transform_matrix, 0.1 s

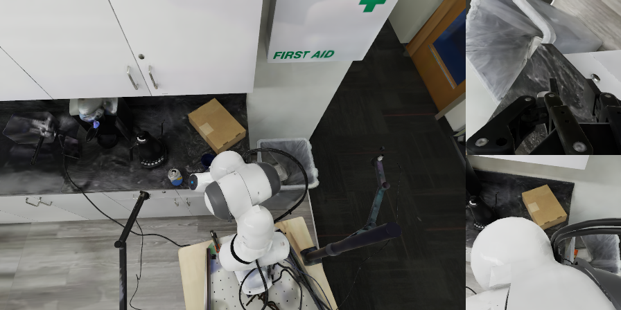R 372 -26 79, 11 -58 -81, -38 72 -58, 32. Camera -60 96 1356, 43 -11 -90, -25 -97 0
matrix: -0.919 -0.379 0.108 0.372 -0.367 0.724 -0.583 -0.026 0.143 -0.575 -0.805 0.079; gripper: 0.032

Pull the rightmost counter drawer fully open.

matrix: -0.881 -0.442 0.169 0.376 -0.439 0.628 -0.643 0.017 0.178 -0.640 -0.747 0.050
